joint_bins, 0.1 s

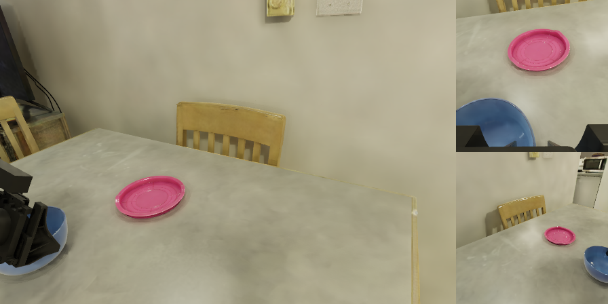R joints -1 102 43 26 -7 5, 429 15 63, 83 11 -55, 4 -99 -14, 40. Camera 283 -486 423, 76 48 -45, 51 -86 -6

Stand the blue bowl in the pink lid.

128 128 128 128 128 128 0
